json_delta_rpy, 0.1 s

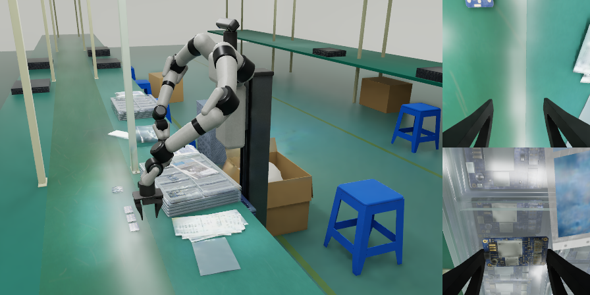R 300 -193 82, -1 0 -100, -11 99 0, 60. L 469 348 106, 0 1 -100, -100 0 0, 49. Base. Camera 649 1680 853, -31 -89 -34, -95 33 0

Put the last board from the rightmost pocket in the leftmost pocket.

{"right": {"position": {"x": 3.9, "y": 0.6, "z": 4.9}, "rotation": {"roll": 0.1, "pitch": 0.1, "yaw": -0.1}, "grip": 0.61}, "left": {"grip": 0.55}}
